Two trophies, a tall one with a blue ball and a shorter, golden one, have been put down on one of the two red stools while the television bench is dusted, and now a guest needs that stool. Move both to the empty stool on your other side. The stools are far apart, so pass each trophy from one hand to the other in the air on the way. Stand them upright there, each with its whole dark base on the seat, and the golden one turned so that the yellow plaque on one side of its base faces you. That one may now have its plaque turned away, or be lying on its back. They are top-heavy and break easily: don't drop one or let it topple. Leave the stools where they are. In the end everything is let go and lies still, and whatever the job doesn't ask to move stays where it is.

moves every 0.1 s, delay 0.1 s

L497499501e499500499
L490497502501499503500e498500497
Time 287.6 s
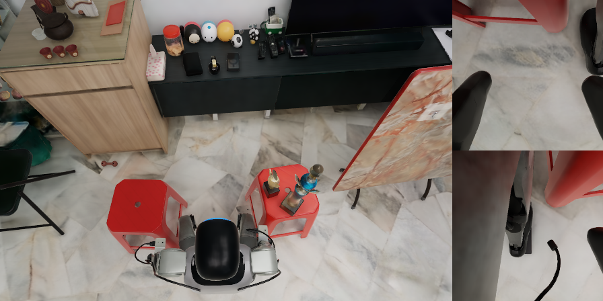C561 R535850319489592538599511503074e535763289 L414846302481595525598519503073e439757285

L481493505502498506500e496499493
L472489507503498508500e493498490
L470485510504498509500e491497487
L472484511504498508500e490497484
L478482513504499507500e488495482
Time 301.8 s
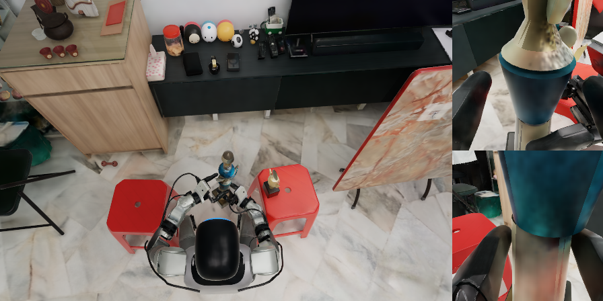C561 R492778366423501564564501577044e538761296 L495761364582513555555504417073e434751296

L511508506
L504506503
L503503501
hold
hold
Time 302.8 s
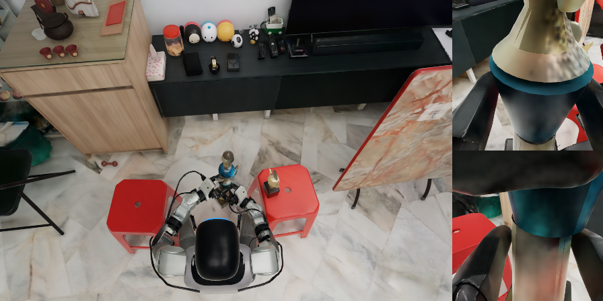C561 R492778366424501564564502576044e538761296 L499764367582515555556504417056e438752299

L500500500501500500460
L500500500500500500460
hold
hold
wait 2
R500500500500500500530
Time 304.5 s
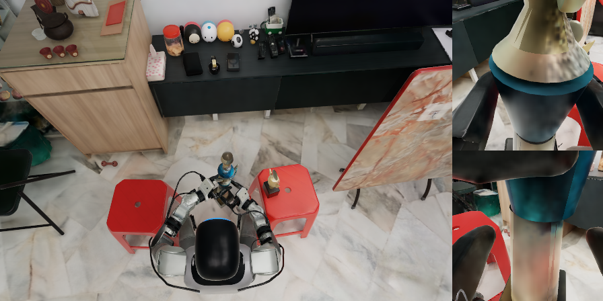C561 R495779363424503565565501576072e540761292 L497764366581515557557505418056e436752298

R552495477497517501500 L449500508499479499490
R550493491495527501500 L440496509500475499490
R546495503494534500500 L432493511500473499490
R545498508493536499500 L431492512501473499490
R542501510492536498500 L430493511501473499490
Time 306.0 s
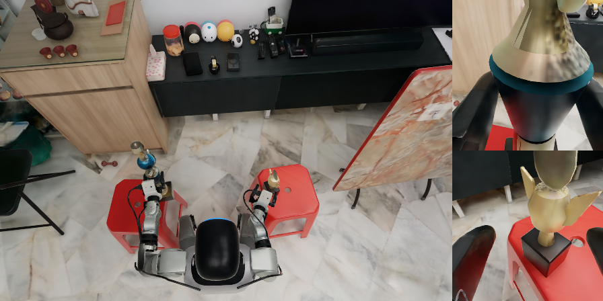C561 R544785364537534587592502460072e536764278 L415760375482514597598499518056e427750283

R504501499 L437509502498477502490
R502499500 L449513500498481503490
L459515500498485504490
L474517499498492504490
R501498500 L484519498498496504490
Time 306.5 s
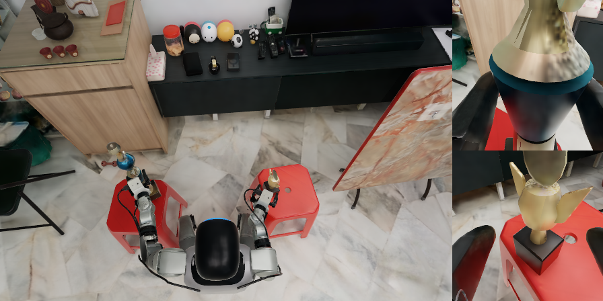C561 R545785363540536584590500457072e535764279 L395766377455517588589497546056e429750291

L492516498498500505490
L494512499499500505490
L495508499499501506490
L496506500499501505490
L497507499498501505490
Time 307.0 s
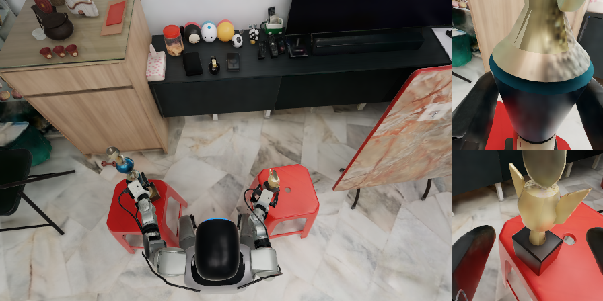C561 R545785363540536584590500457072e535764279 L393772376453516587587497548056e432751294

L498509498497501504490
L498509498496501504490
L498508498495501503490
L498508497495501503490
L498508497495502503490
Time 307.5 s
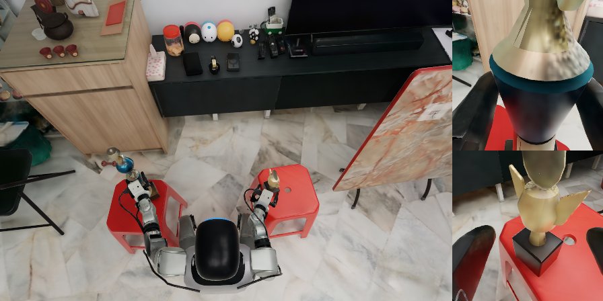C561 R545785364540535584590500457072e535764279 L393772377452513587587497549056e433751295

L498508497495502503490
L498508497495502503490
L498507497495500503490
L498507497496500502490
L497506497497499501490
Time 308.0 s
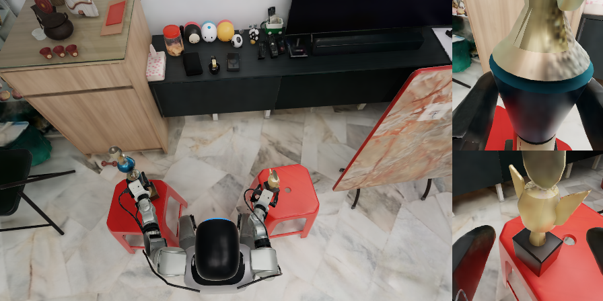C561 R545785364540535584590500457072e535764279 L393772377454513588589500546056e432751295

L498505497
L498505497
L499505498
L498504498
L499504498
L499504498
L499504498
L499504498
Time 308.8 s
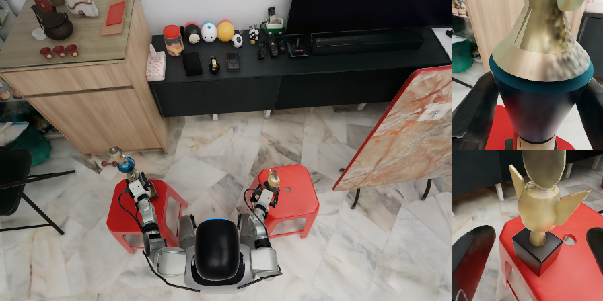C561 R545785364540535584590500457072e535764279 L393773377454514588588501547056e432751295

L500503499
L500503499
L500503499
L500503499
L500503499
L500502499
L500501500500500500518
L500499501500500500518
L501498501501500500516
L506487507505503501500
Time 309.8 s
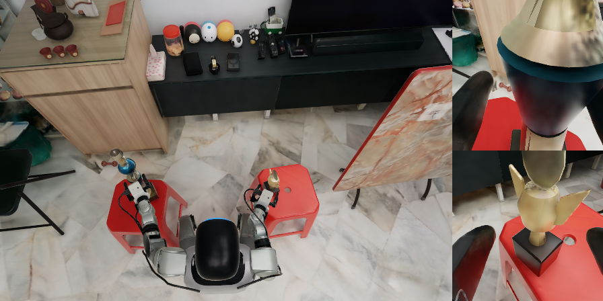C561 R545785364540535584590500457072e535764280 L391776375451518586587502549071e432751294

R504503505 L509485502505503501500
R508506509 L512485497505503500500
R515513520 L520482483506503500500
R520517528 L526478472506503499500
R520518531 L528476472507503499500
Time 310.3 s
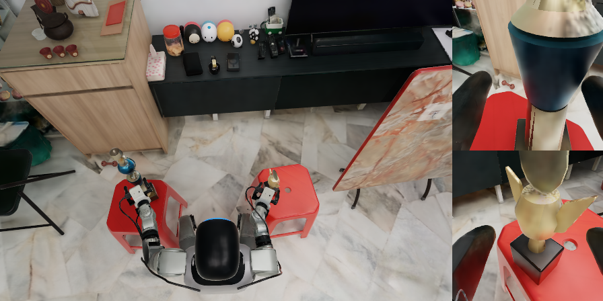C561 R548787368540534585590499457072e536764283 L393776368451519585587505549073e431752287

R519518528 L528474480508504499500
R514514519 L520477490508503499500
R511511513 L515482495507502498500
R507506506 L510486501506502498500
R504502504 L507489503505502498500
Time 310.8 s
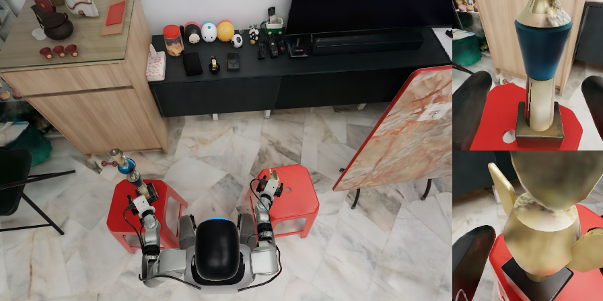C561 R554792378541535584590499457072e536762295 L400772359452517586588505548073e431753273

R502499502 L505490504505502498500
R501497503 L505490504505502498500
R501497503 L505490504505502499500
R501497503 L504490504505502499500
R501498502 L503491503504501499500
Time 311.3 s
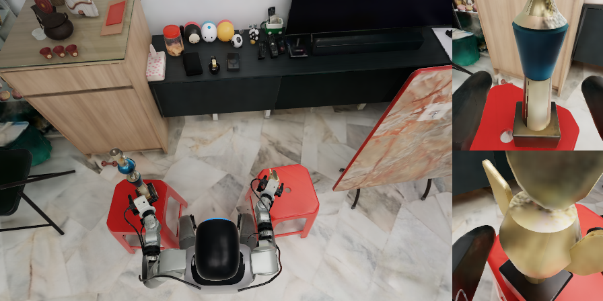C561 R554793378541535584590499457072e536761295 L401771359453516587588503548073e432753273

L502494502503500499500
L500496501
hold
hold
hold
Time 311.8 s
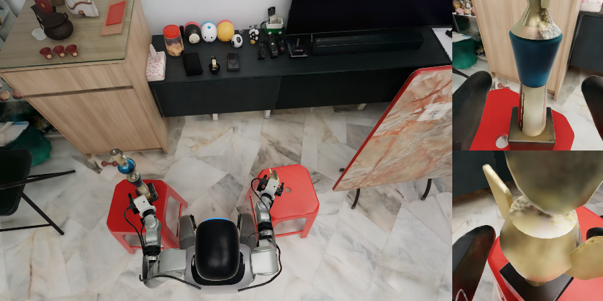C561 R554792379541535584590500457072e536761296 L402769359453514587588501547073e432754273

hold
R500500500500500500460 L500501500500500500473
R500500500500500500460 L500501500500500500473
R500500500500500500460 L500500500500500500483
R500500500500500500460
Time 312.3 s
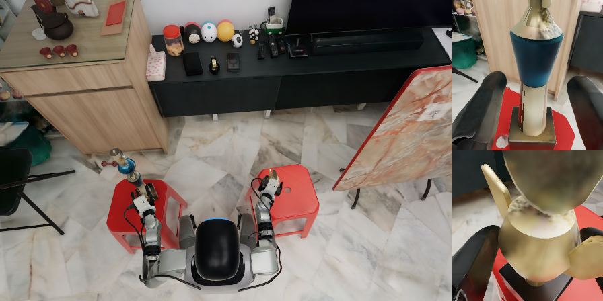C561 R554792379541535584590500457061e536761296 L402770359453513587588501547048e432754273

R500500500500500500460
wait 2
R500494500 L505500499499504501500
R500487500 L509501498498508502500
R491475497501494500490 L521503496496519505500
R483464495503487499490 L532505494495527506500
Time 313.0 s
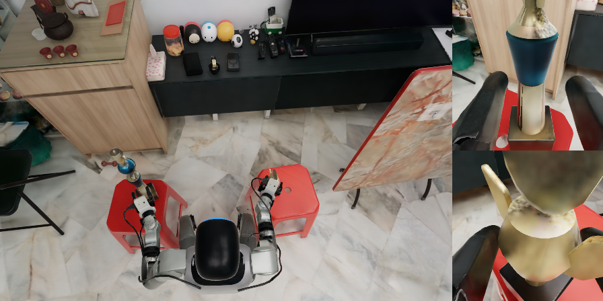C561 R554792378540538584591499457061e538761294 L403770359458514590591503542046e431753272

R467463492505475498490 L539505492495533507500
R454469489506466498490 L542504492495534506500
R445477485506462499490 L541504492494534507500
R443480484506461500490 L540506490494533507500
R444481483506461500490 L539507489494533507500
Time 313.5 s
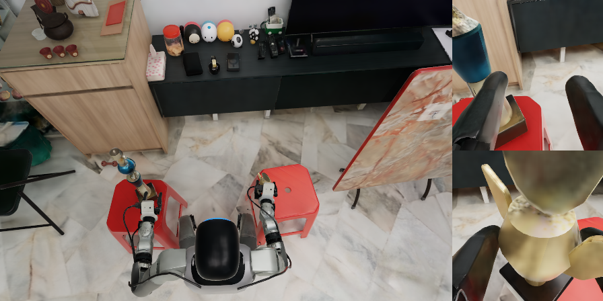C561 R540783371504536593600496497061e546761284 L420771356503520598599514494046e425747267

R446483482506461500490 L537509488493533508500
R447484481505461500490 L536509487493533508500
R447485479505461501490 L536508487493533508500
R448486478505461501490 L536509486493533508500
R447486479505461501490 L535509486493533508500
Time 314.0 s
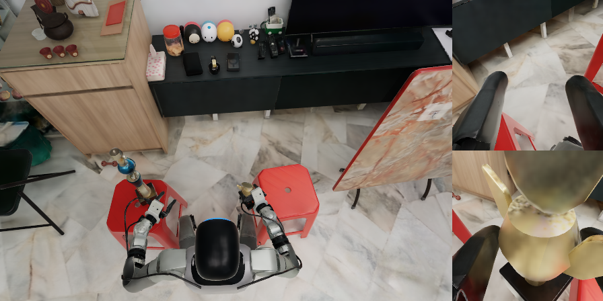C561 R518780362451534580584494553061e554757282 L437773352548531582581521445046e420742271

R450488479505462500490 L534511486492532508500
R451491478504462499490 L533511485492532508500
R453492477504462499490 L533511485492532509500
R453492477504462499490 L532512484492532509500
R453493476503462499490 L532512484491532509500
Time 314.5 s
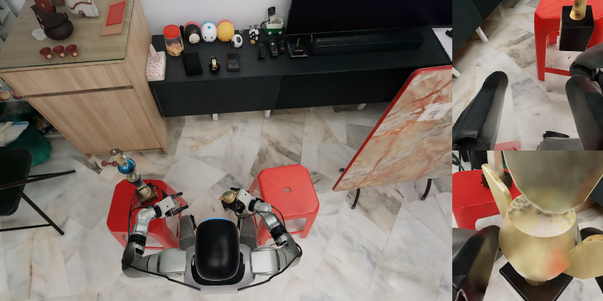C561 R496776352414532541540491591061e554754292 L454775348577544546540522411046e419740282

R453493475503462499490 L531512484491532509500
R460495478502468499490 L526511485492528507500
R468496482502473500490 L520511487493523506500
R479497489501482500490 L512508491495515505500
R486496494501488501490 L508506494496510504500
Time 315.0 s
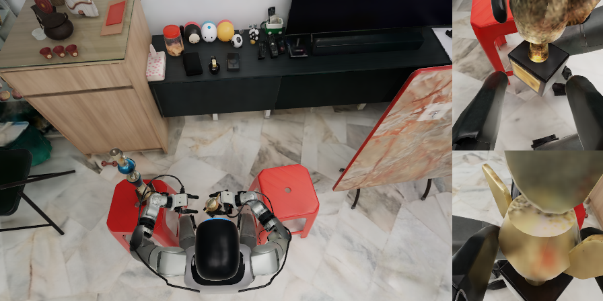C561 R479774342406534495490488599061e547753305 L467778344583555505497515401046e422741296

R493496498501495502490 L503503497498504502500
R496494501502498503490
R497493503502500503490 L499500502
R497493503502500503490 L499500502
R497492503502500503490 L499500502
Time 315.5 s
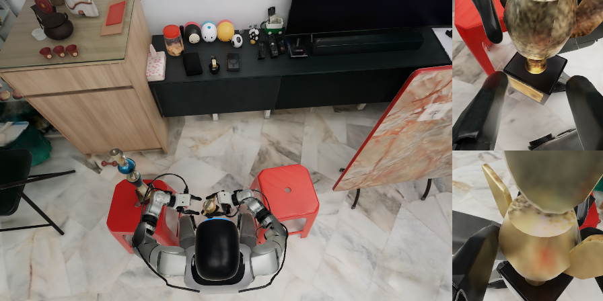C561 R477775340407535488483489598061e544752307 L468779342582557499490512401046e424741298

R497492503502500503490
R498493503
R499495502
R500497502
R500498501
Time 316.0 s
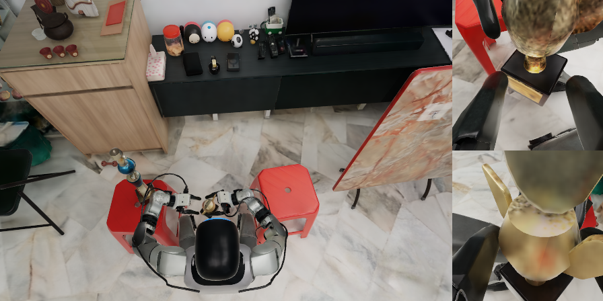C561 R476774341406533488483487598061e544752307 L468779343582557499491512401046e424741298

hold
hold
hold
hold
L504502500
L508505500499500499500
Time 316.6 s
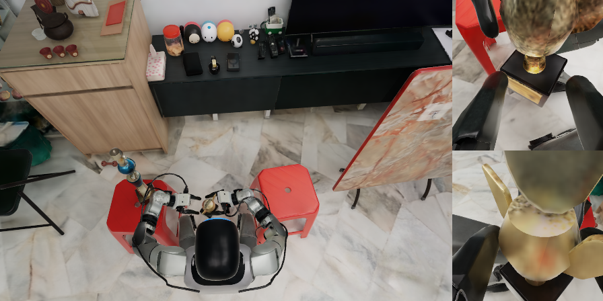C561 R476773341406533488483487598061e544752307 L468779343582557499490512401046e424741299

L516511500
L521517500498500499500
L522519499
L520518499499500500500
L513513499
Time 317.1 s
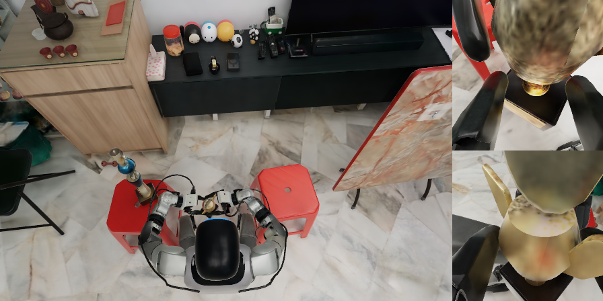C561 R476773341406533488483487598061e544752307 L477783343584554498491511401046e428744300

L509509499500501500500
L503506500
L501504500
L499502499
L500502499
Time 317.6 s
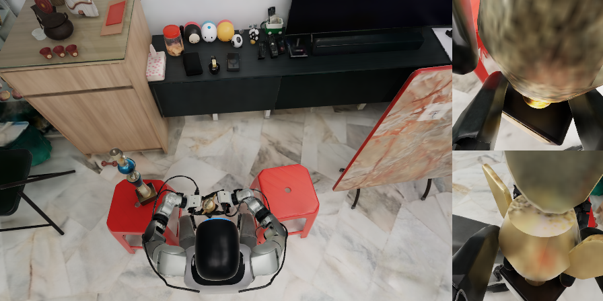C561 R476773341406533488483487598061e544752307 L480786343585553498491511401046e431746301

L500501499
hold
hold
hold
L500500499500500500460
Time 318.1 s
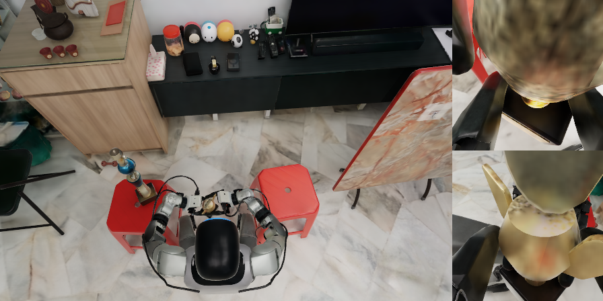C561 R476773341406533488483487598061e544752307 L480786343584554497490511401046e431746301

L500500500500500500460
L500500500500500500468
L500501500500499500476
L500501500500499500475
L500500501500499500475
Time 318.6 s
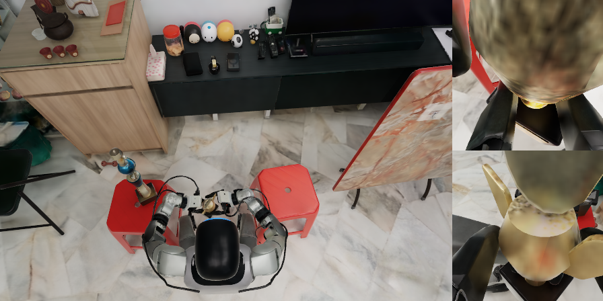C561 R476773341406533488483487598061e544752307 L480786343584554497490511401026e431746301

hold
hold
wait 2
R500500500500500500514
R499500500500500500514
R500500500500500500512
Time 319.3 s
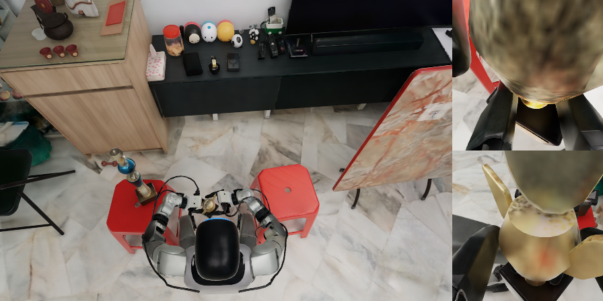C561 R476773341406532488483486598066e544752308 L480787343584554498491510401026e431746301

R501503500 L501498498
R501503500 L501498499
R501503500 L501498500
R501503500 L501498500
R507500500 L497498501500497500490
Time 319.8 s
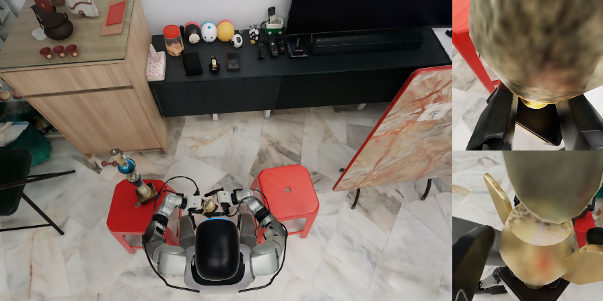C561 R476773341406531488483486598073e544752307 L479787343584554497491510401026e430746300

R514498501 L494498502500494499490
R530491502 L484499504500484499490
R543484502 L476499505500476498490
R552486501 L467498507500468498490
R553490498 L465495510501464497490
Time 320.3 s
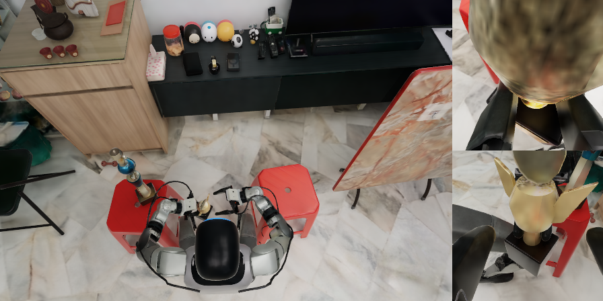C561 R488771343407534489483486598073e550750306 L472789342583555514511508401026e426746293

R546497497 L462494512502462497490
R540502497 L460494512503461497490
R527503497 L459494512503461498490
R520503498e508493498 L457495511502461498490
R511502499e507492500 L456495511502461498490
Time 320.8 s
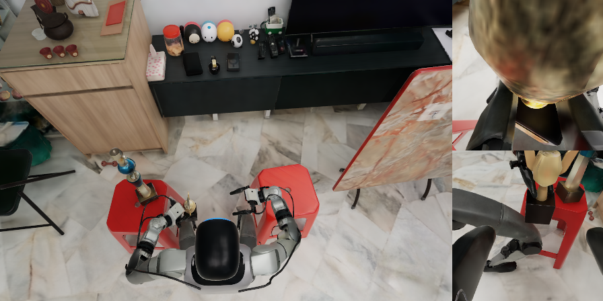C561 R504770342406532488483486597073e556747303 L456789343563552557563507423026e421744275

R506503498 L455496509502461498490
L455497507501461499490
R502500501 L454498506501461499490
R503500501 L454499505500461499490
R503500501 L454500503500461499490
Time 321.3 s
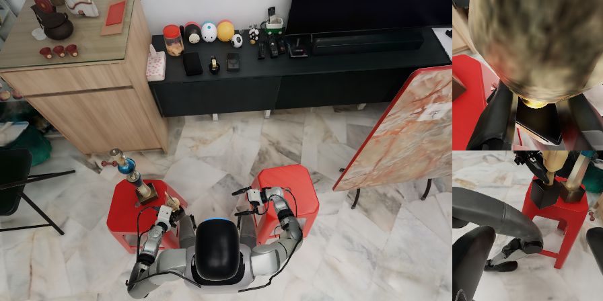C561 R506770341406532487482486597073e557746303 L437789346522551583596505472026e425745265

Re504494502 L453501502500461500490
Re504493503 L453502500499461500490
L452503499499461500490
L453503499499461500490
L452505498499461500490
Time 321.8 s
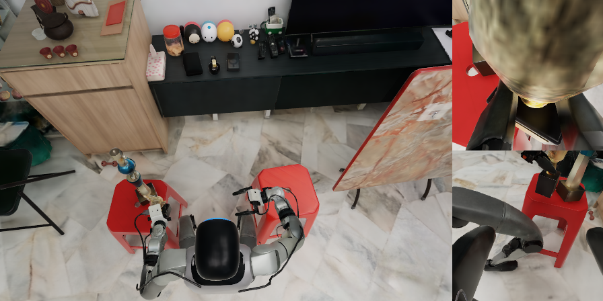C561 R506770341406532488483486598073e558744304 L419790348473551582595502530026e432752266

L451508495497461500490
L452511494497462500490
L454514493497463500490
L464519492497471501490
Re503494503 L471521491497479502490
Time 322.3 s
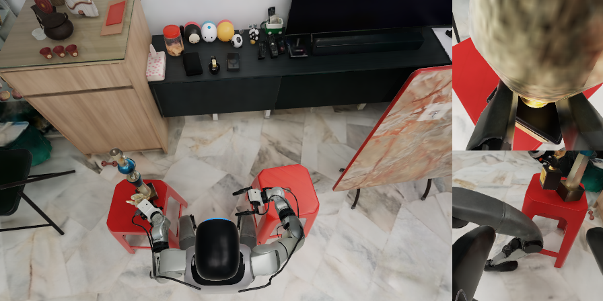C561 R506770341406532488483487598073e558744304 L401794348436554555564498576026e440758278

Re503493504 L482520492497489503490
L491518495498496503490
L496515498499500504490
L498512500500502504490
L499508501500502504490
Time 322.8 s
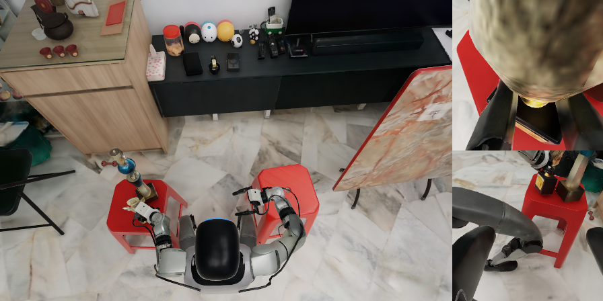C561 R506770342406532488483486598073e559742305 L396803346429556543552500586026e442758285

L499506501500502504490
L500504502500502503490
L500505502499502503490
L501504500498502502490
L502504499497503502490
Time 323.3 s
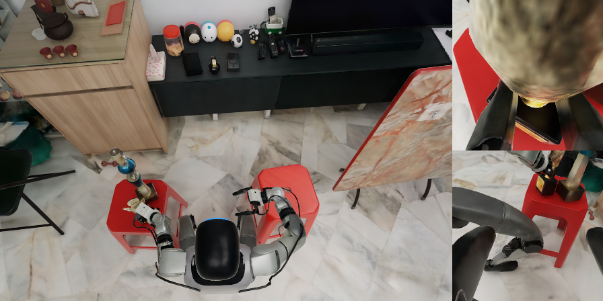C561 R506770341406532488483487598073e559742305 L395805347428553543551499586026e443758287

L503504498497503502490
L503504498497503502490
L503504498497503501490
L503503498497503501490
L503503498497502501490
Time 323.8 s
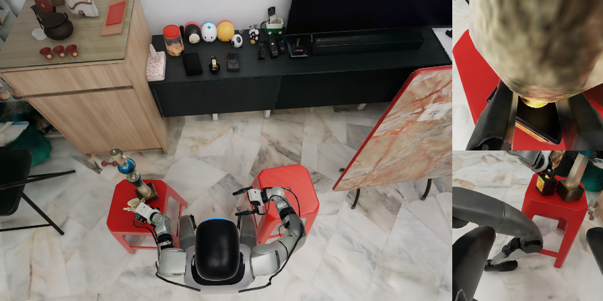C561 R506770342406532488483486598073e559742305 L395805347427553544551499586026e443758287

L502503499
L502502499
L501502499
L501502498
L501502498
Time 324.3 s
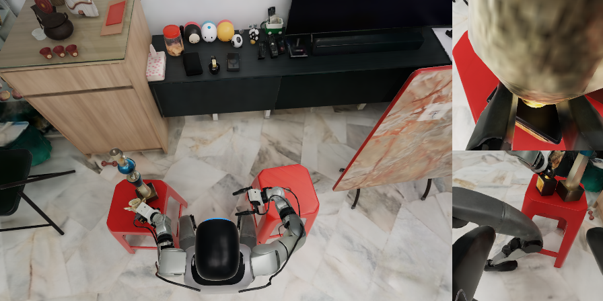C561 R506770342406532488483486598073e559742305 L395805347428553544553501585026e443758287

L500501499500500500520
L500500500500500500520
L500498501500500500517
L498493504
L502489502503500501500
L506486498503500501500
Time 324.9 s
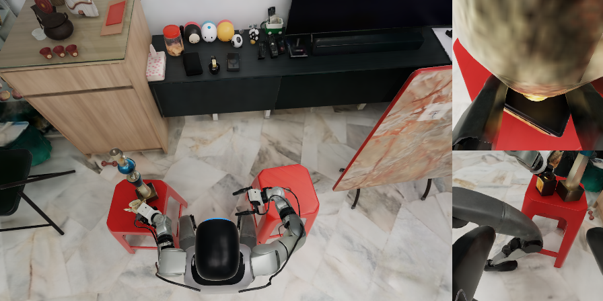C561 R506770342406532488483486598073e559742305 L396806346428555543553503584044e443758286

L519477491504500501500
L530469487504500500500
L532467489505500500500
L527468494505500501500
L518476498504500501500
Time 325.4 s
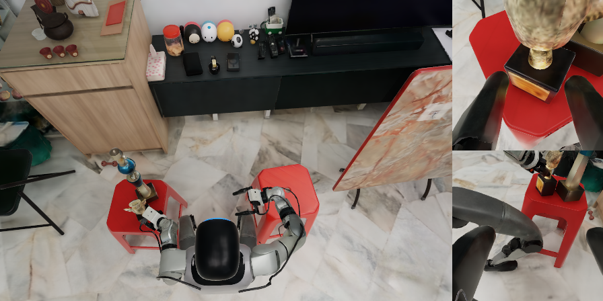C561 R506770342406532488483486598073e559742305 L406799339428555543553504585044e447760275

L512482499503500501500
L505488501503500501500
L502493502503500500500
L499495503
L499495502
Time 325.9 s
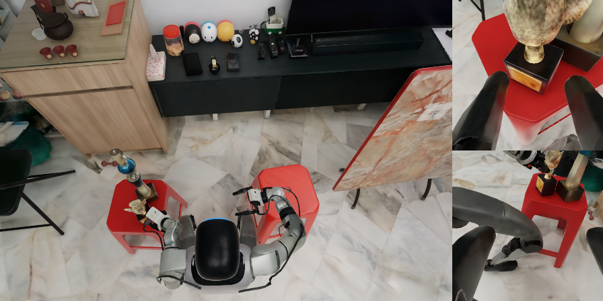C561 R506770342406532488483486598073e559742305 L410795338428554543553503585044e448760272

L499495502
L499495502
L499497502
L499498501
hold
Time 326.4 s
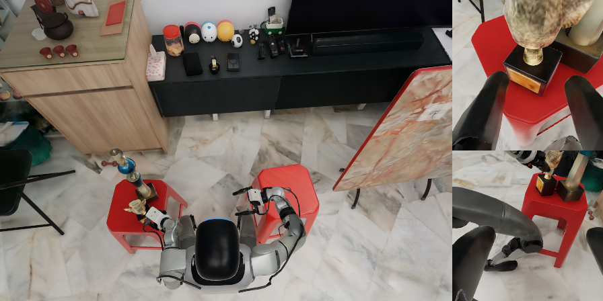C561 R506770342406532488483486598073e559742305 L410794338428553544553502585044e448760272

hold
hold
hold
hold
hold
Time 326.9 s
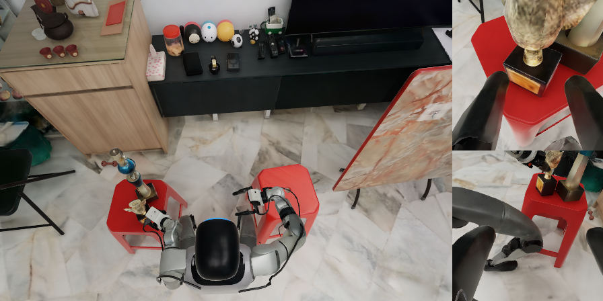C561 R506770342406532488483486598073e559742305 L410794338428553544553501585044e448760272

hold
hold
hold
hold
hold
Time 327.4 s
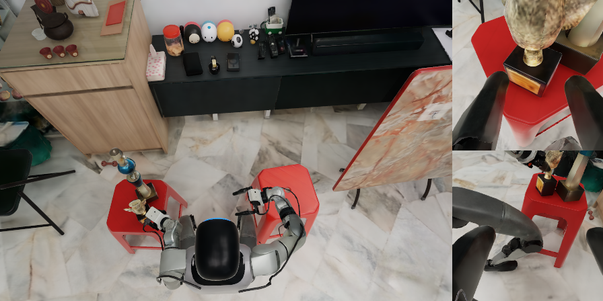C561 R506770342406532488483486598073e559742305 L410794338428553544553501585044e448760272

hold
hold
hold
hold
hold
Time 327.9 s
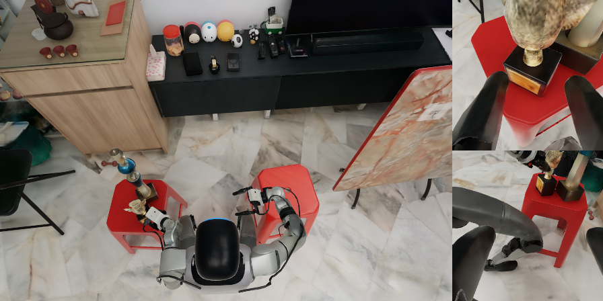C561 R506770342406532488483486598073e559742305 L410794338428553544553501585044e448760272

done
